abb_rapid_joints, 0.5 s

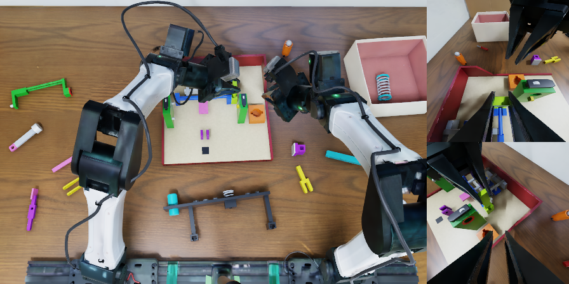R joints 8 101 63 -15 -28 -32, 418 -114 110, 45 54 -72, 77 -64 0, 20. L joints -18 128 93 -23 55 54, 444 -31 102, 5 -87 -49, -100 -5 -1, 21. Camera 24 27 900, 32 0 -95, 0 -100 0
T_ROB_R: MoveAbsJ [8.3,101.2,62.8,-15.4,-28.4,-32.4], vmax, fine, tool0;
T_ROB_R: g_MoveTo 19.9;
T_ROB_L: MoveAbsJ [-18.0,128.1,92.9,-23.2,55.1,53.9], vmax, fine, tool0;
T_ROB_L: g_MoveTo 21.2;

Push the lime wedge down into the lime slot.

T_ROB_R: g_MoveTo 20.0;
T_ROB_L: MoveAbsJ [-18.0,128.8,93.4,-23.0,55.1,53.9], vmax, fine, tool0;
T_ROB_L: g_MoveTo 18.0;
